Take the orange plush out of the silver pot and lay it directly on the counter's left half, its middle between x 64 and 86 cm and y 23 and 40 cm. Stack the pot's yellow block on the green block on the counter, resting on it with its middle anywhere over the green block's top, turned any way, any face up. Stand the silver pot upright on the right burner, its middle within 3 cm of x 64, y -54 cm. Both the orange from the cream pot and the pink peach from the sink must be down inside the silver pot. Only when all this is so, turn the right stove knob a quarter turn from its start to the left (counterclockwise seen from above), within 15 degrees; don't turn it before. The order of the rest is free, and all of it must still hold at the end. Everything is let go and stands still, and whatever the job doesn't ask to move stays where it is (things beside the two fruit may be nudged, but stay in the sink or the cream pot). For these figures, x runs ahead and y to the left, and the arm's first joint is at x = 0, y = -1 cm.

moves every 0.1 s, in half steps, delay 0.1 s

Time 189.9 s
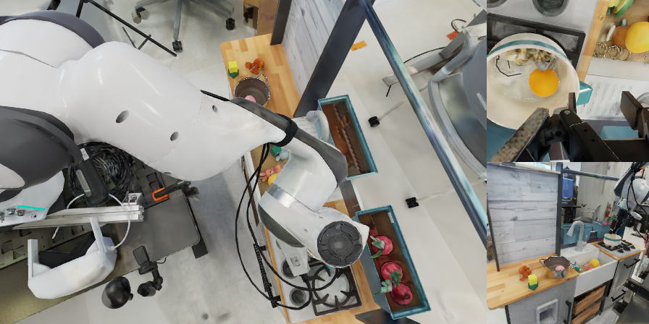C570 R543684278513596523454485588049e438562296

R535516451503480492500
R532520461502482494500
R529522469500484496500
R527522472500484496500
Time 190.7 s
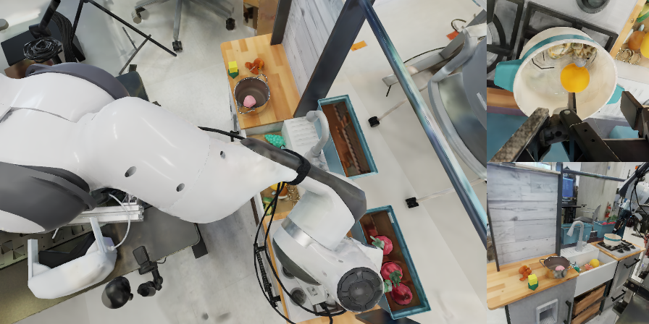C570 R548686269513595529444483581049e440572287

R520518472499488494500
R519516477499490494500
R515514484499492494500
R512514489498492496500
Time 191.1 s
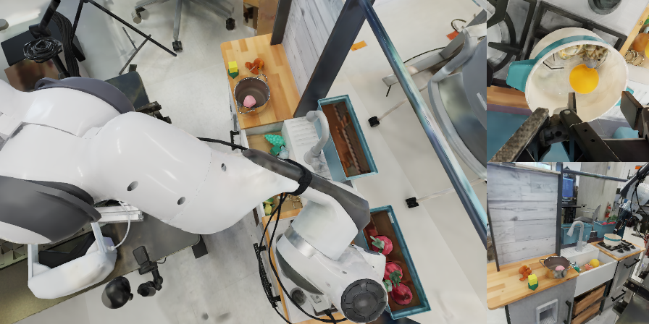C570 R549687266513595529442483580049e440575285

R511512490499492497500
R510510492499494497500
R509510489499494497500
R506510490
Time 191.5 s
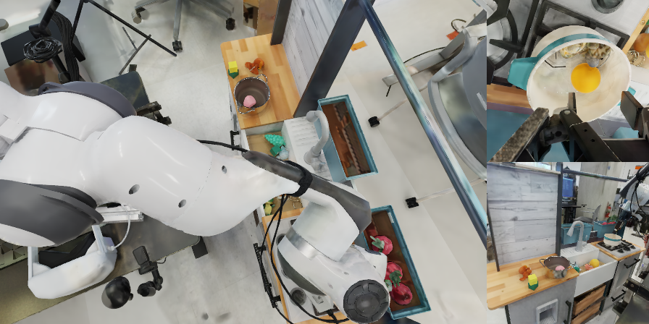C570 R550688266513595529441483579049e440577284

R505508492
R504504498
hold
R501498503
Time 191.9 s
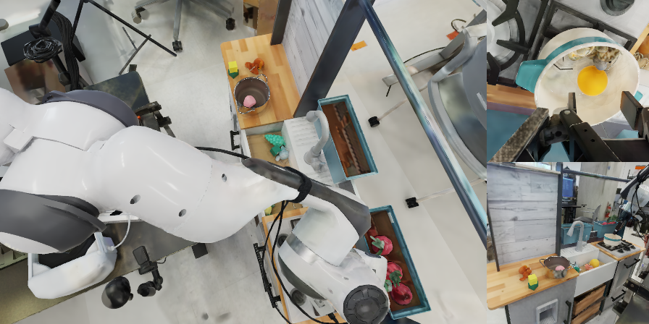C570 R551689265513595530440484578049e440579283

R500498504
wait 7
R502510504498502499500
R506522509498504499500
R509542513
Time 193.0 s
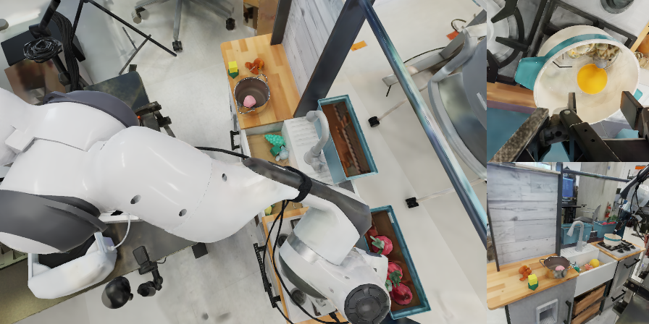C570 R551689266513595530439484578049e440580283

R514556516
R519560515
R523556512498506496500
R525542506498506496500
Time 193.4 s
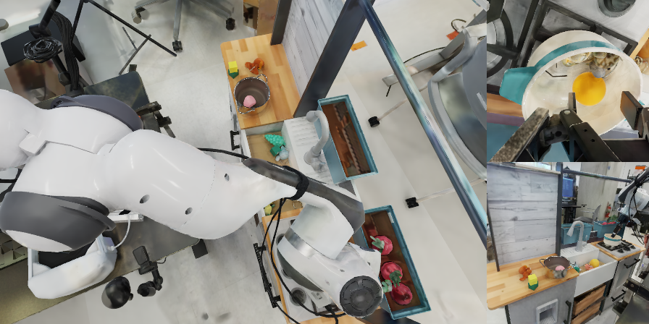C570 R550697269511595530439483577049e440584284

R526532504498506496500
R525524502499506494500
R523522501499506494500
R519522500499506494500
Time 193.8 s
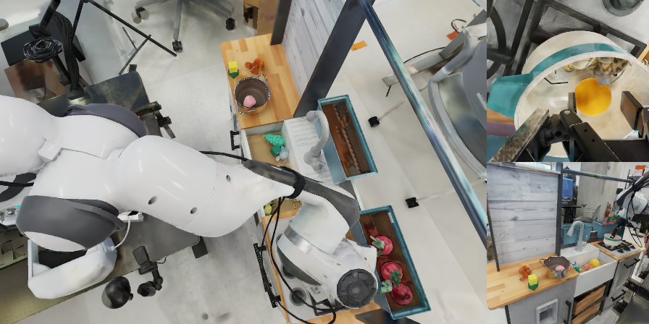C570 R551701270511595530439483577049e440589284

R519522500499506494500
R519522500499506494500
R519518500499506494500
R518512497499506494500
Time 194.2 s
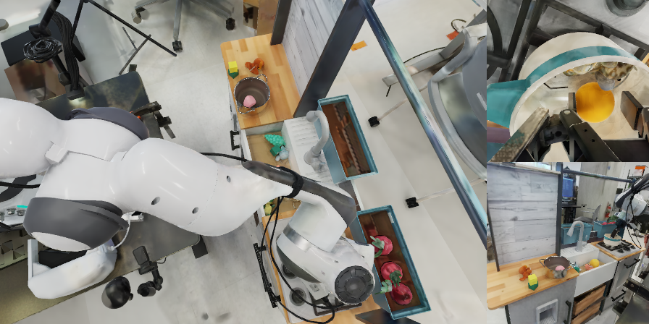C570 R551704271511595530439483577049e440592284

R517508496500506496500
R517504496500506496500
R517502496500506496500
R515502495499506497500
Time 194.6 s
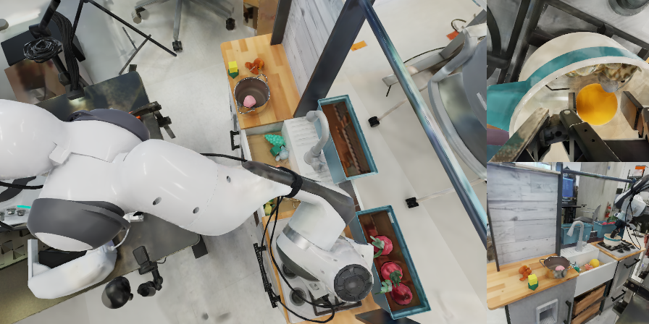C570 R551704271512595529439484578049e440593284

R513502494
R510504495
R507504497
hold
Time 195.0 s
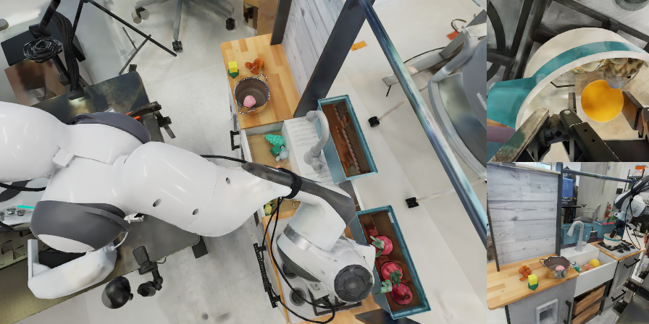C570 R553704270514595529441484579049e440595283

hold
hold
hold
hold
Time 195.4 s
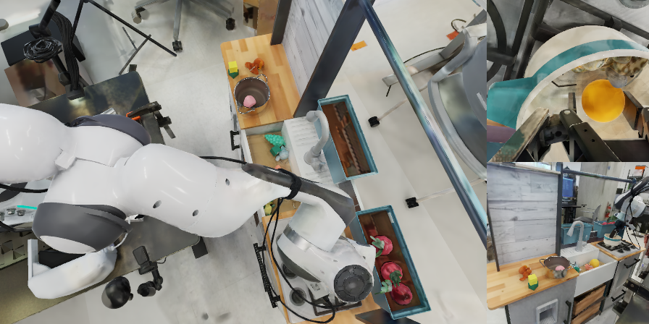C570 R553705270514595529441484579049e440596283

hold
R497498498500500500460
R497498498500500500460
R496498500500500500460
R496500500500500500461
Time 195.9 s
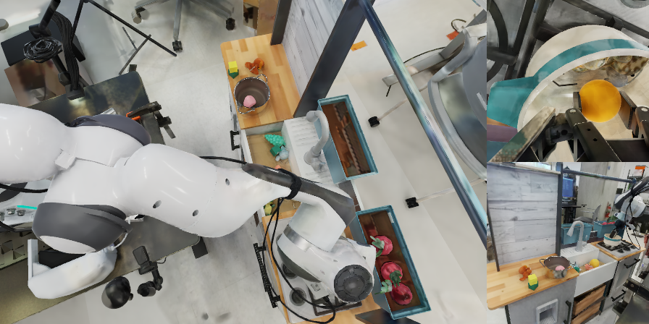C570 R554705270514595529441485579040e440596283

R494500501500500500461
R494500501500498500461
R494500501
R494500501
R494500501
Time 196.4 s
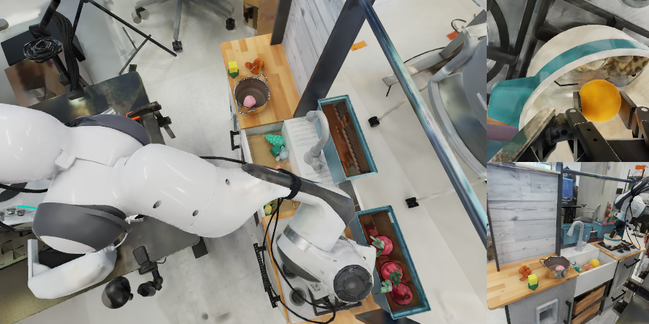C570 R554705270515595529441485579040e440596283

R494500501
R489474495
R484448488
R481412478
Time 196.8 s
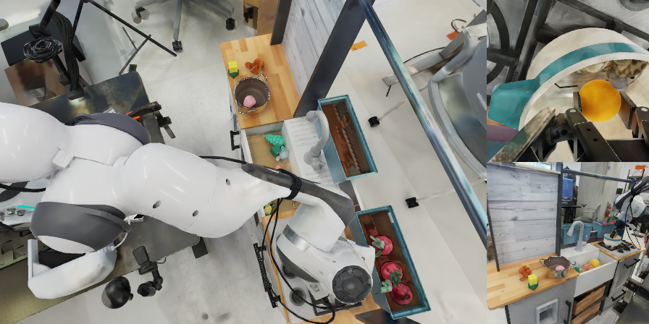C570 R553704269514595528440485579040e440591283

R479380473
R471388505
R458408540500496500490
R449434569
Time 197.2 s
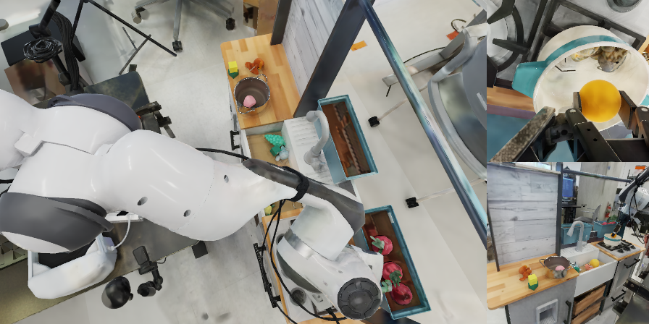C570 R551690267515595529440485578040e440578285

R446460589498494499490
R447472594499496497490
R449476591500496496490
R462476564
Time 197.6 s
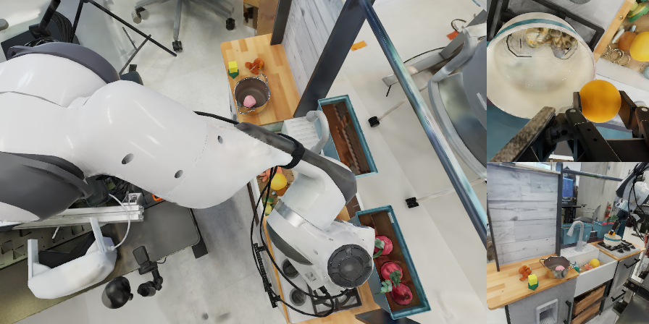C570 R544687282513595528436486576040e438564292

R464474560502498494490
R469474561503498492490
R468474572503498492490
R478476557502500494490
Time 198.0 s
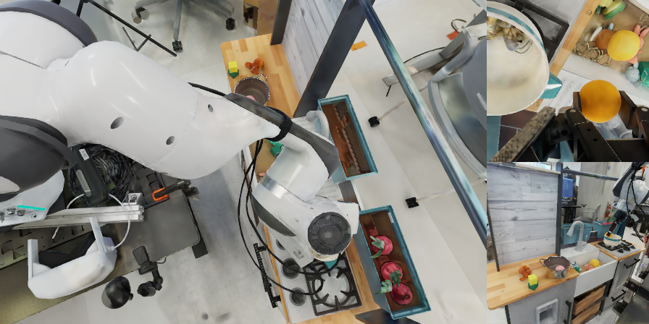C570 R537686292514595529434487574040e436556298

R479476563502500494490
R480476565502500494490
R478478572503498492490
R486478555502500494490
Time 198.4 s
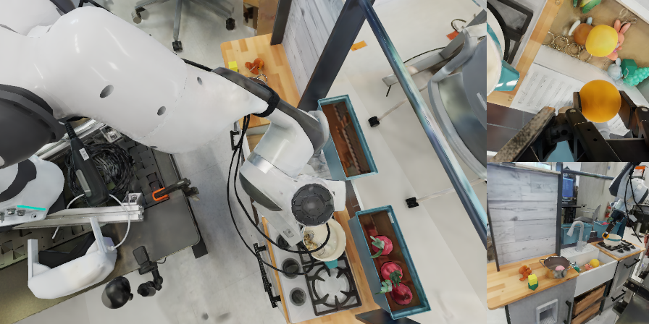C570 R532685304514595529431488572040e433551303

R487478558502500494490
R487478562501500491490
R486480571501500491490
R490480557503502492490
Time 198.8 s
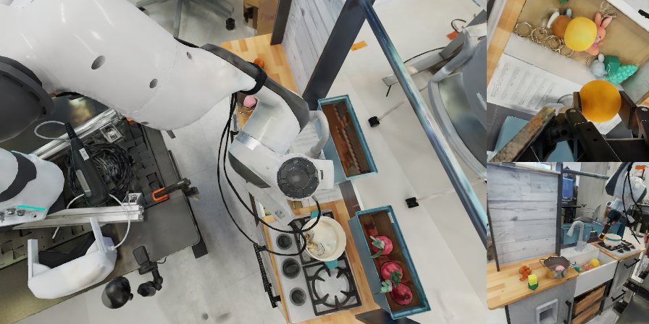C570 R527684315514595529429489570040e431547307

R490482560502500494490
R489480562503500492490
R489480569503500492490
R496482554503502492490
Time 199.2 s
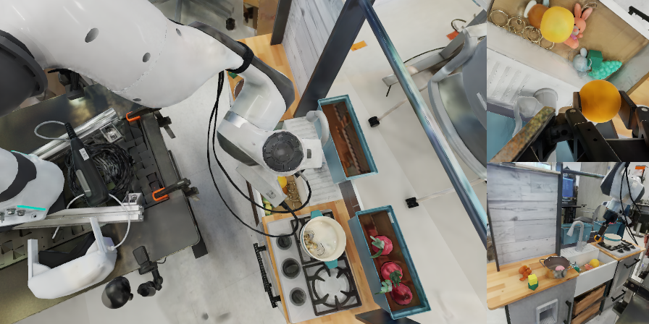C570 R522684326515594529427491567040e428544311

R496482559502502494490
R494484562502502494490
R492484573503502492490
R499484558503502492490
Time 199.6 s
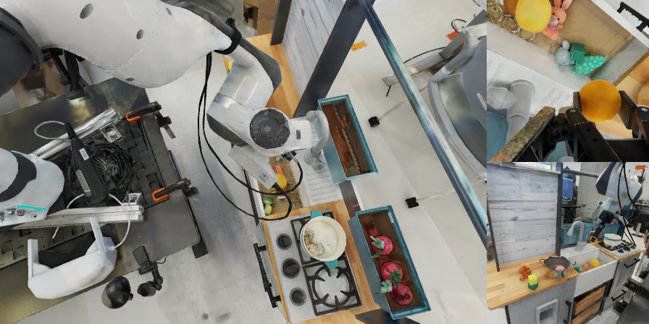C570 R517684337516594530425492565040e426542315

R499486561503502492490
R498486563502502494490
R496486573502502494490
R503486559502504494490
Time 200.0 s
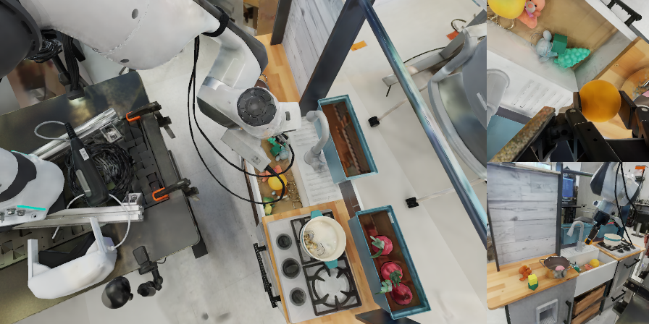C570 R512684348516594530422494562040e424541319

R502488565502504494490
R502490568503506495490
R499492577503506495490
R505492563503508495490
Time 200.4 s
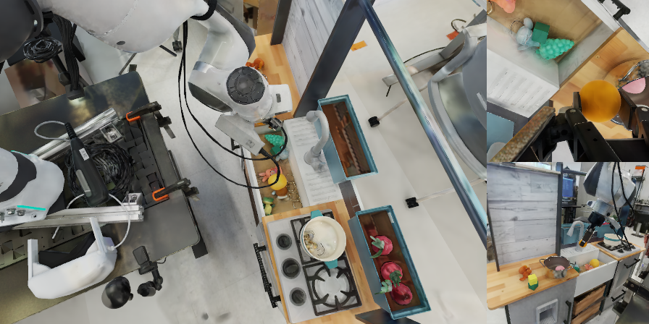C570 R508684359517594530420496559040e422541323

R506498565503508495490
R506502570503506495490
R505506579503506495490
R512508564503508495490
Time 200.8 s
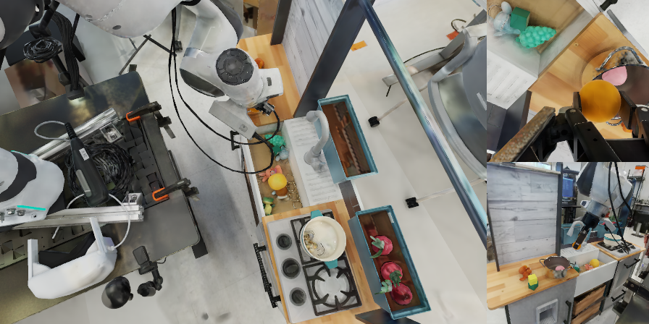C570 R503684369518594530418497557040e420541327

R514518568503508495490
R517526567503508495490
R521530568503508495490
R528530568503508495490
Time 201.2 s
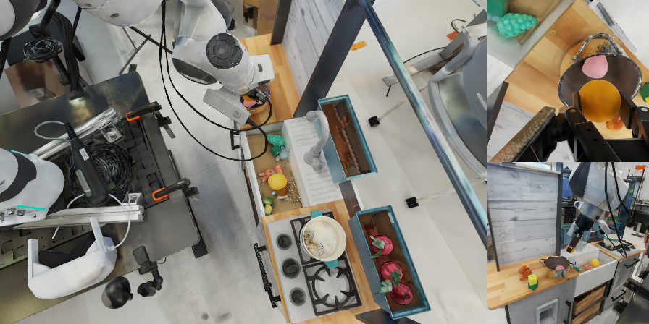C570 R499686379518594530416499555040e419543331

R536524551503510495490
R544526542505510496490
R549528535505510496490
R551528532505510496490
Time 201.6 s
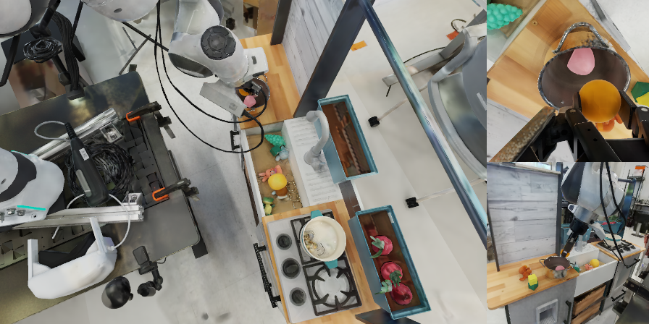C570 R497689385519594530416499554040e419545335

R550528529505510496490
R548526528505510496490
R548524528505510496490
R548522528505510496490
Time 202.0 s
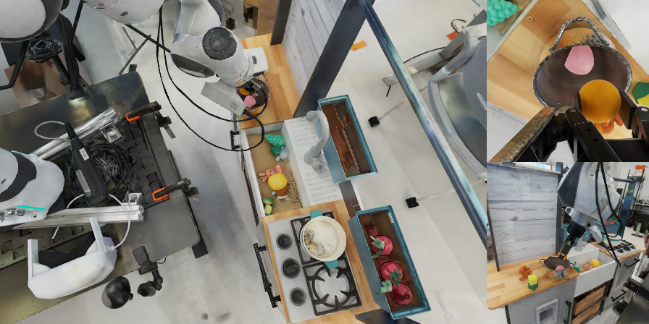C570 R497692387519593530415500553040e420548336

R547522527505510496490
R546520524505510496490
R545516522504510498490
R546512517504510498490
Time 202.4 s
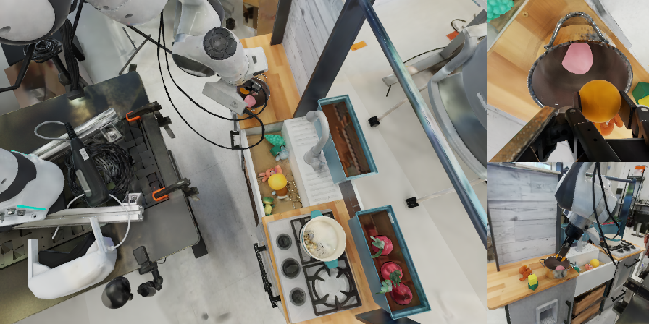C570 R497694389519593531415500553040e420550337

R545508514504510498490
R546508510504512498490
R546508510504512498490
R544508509504512498490
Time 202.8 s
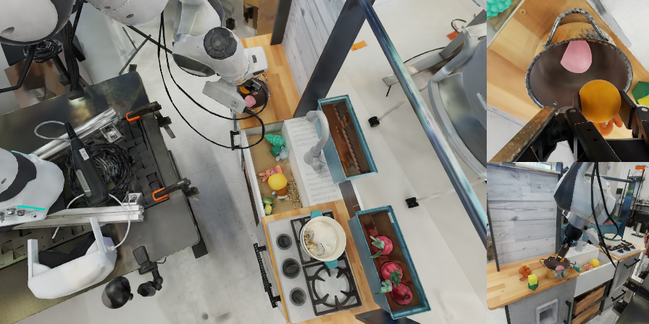C570 R498694390519593531415500553040e421551338

R543506511502508497490
R537500512502506497490
R529492514
R518488513
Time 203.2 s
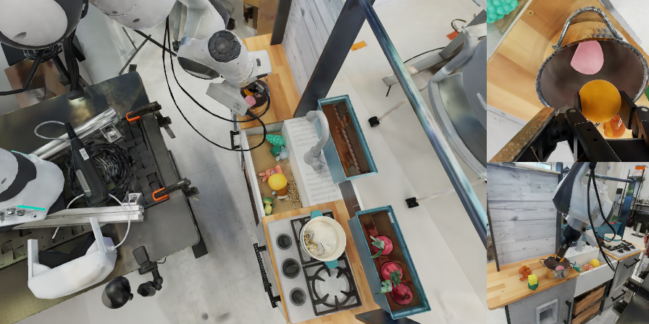C570 R502696390521593530418501557040e422554339

R506488509
R500492504
R494496498
R493498496
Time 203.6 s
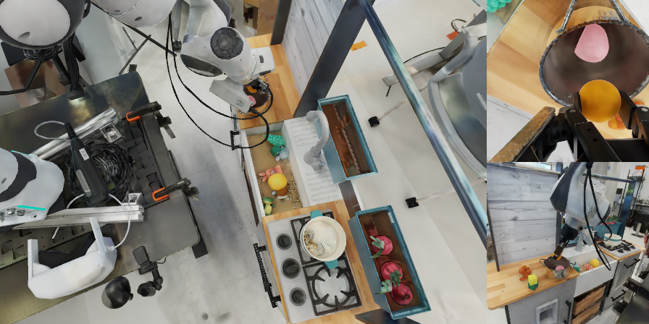C570 R504695392522593531418501557040e421555339

R493498496
R495498497
R495498497
R495496497
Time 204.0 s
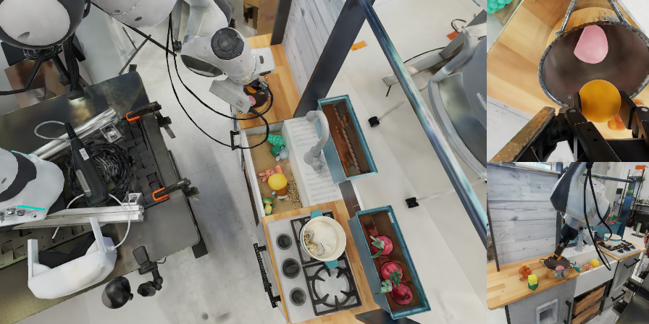C570 R503695391522593531418500557040e422555339

R495496497
R495496497
R495496497
R505518508499492502490
R515540521496486502490
R524566529497486501490
R534590536497490498490
R532596535498494496490
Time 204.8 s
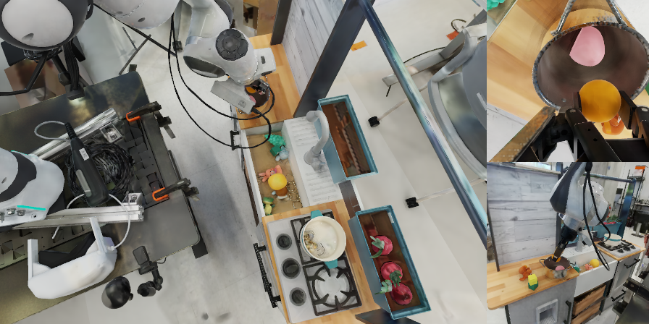C570 R503699393518593532415498553040e422559340

R530596531
R527574524
R526554519
R525532513500500496514
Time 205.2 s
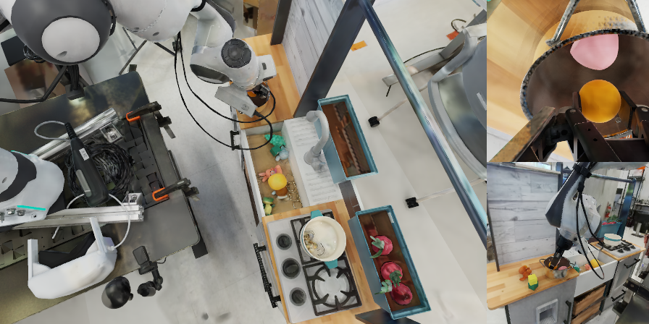C570 R504710396517594531414498552040e424567343

R523520512500500496508
R521514511500500496508
R519514507
R517516506
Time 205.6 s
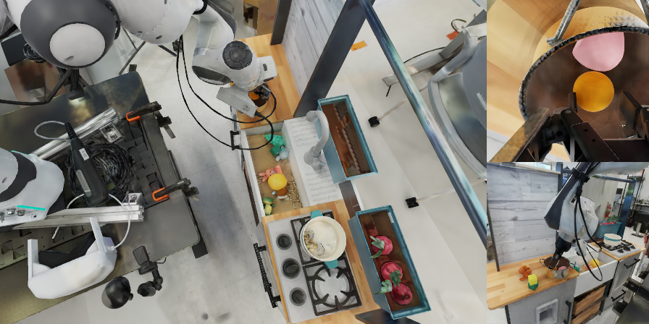C570 R505710397517593532414499552048e425570343

R516516505
R514516504
R511512502
R509506501
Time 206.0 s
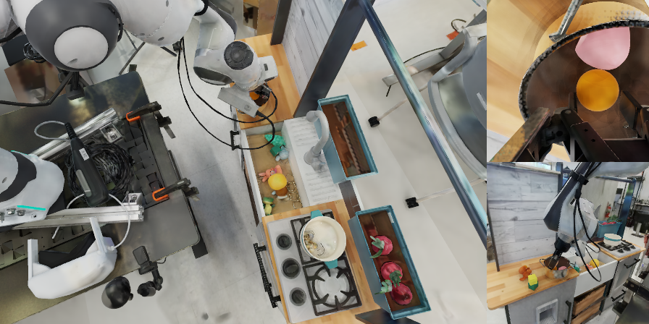C570 R506712397518593531414499551048e425571343

R507502500
R504496500
R494478491
R483460482
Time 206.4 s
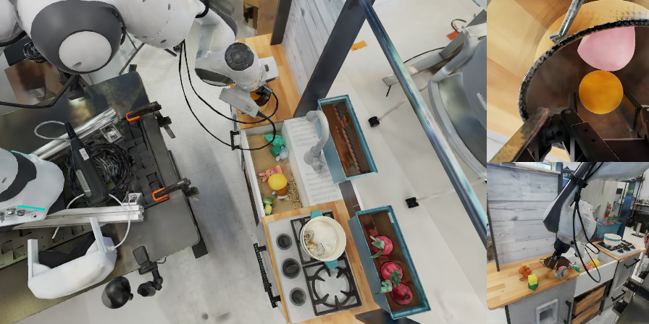C570 R507713397519593531414500552048e425572343

R473432471
R460406463
R451384457500498504483
R446374454500496504483
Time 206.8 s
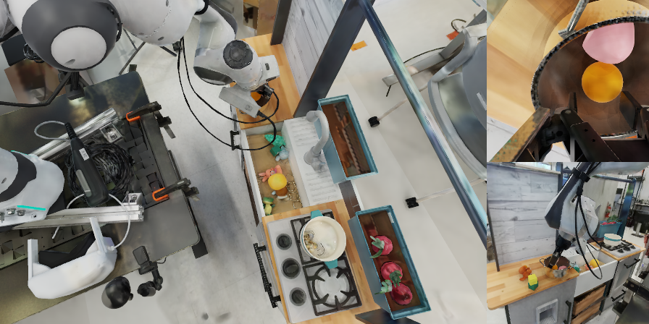C570 R508706395521593531416501553046e424566341

R446400461500496504485
R448432470498494506495
R451464473498494506500
R456484479498494506500
